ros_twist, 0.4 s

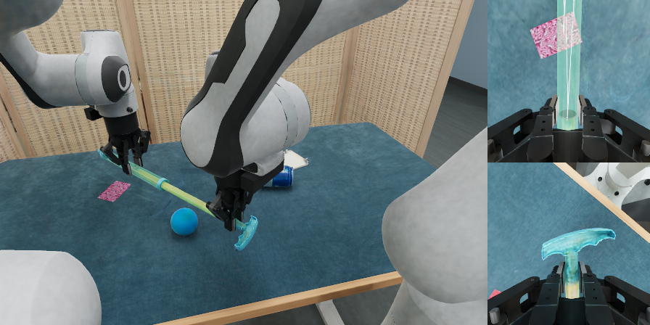R 295 -43 119, -1 1 -100, -61 80 1, 16. L 570 167 113, -1 -1 -100, 61 -79 0, 24. Camera -147 54 543, 82 -22 -53, -26 -97 0

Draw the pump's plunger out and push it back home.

right_twist: {linear: {x: 0.000, y: -0.002, z: 0.000}, angular: {x: 0.00, y: 0.00, z: 0.00}}
right_gripper: {position: 0.000}
left_twist: {linear: {x: 0.001, y: 0.001, z: -0.001}, angular: {x: 0.00, y: 0.00, z: 0.00}}
left_gripper: {position: 0.000}
